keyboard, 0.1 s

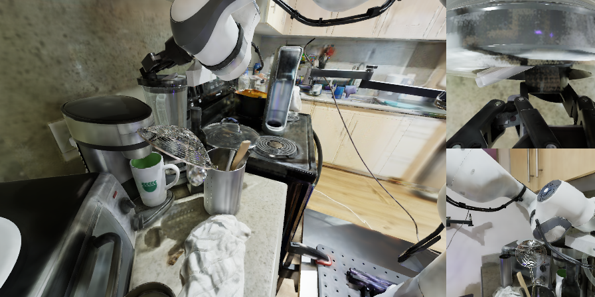R -221 78 578, -82 47 34, -38 0 -92, 41. Camera 450, 3 51 86, 100 -5 0

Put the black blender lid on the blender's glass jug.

> x40
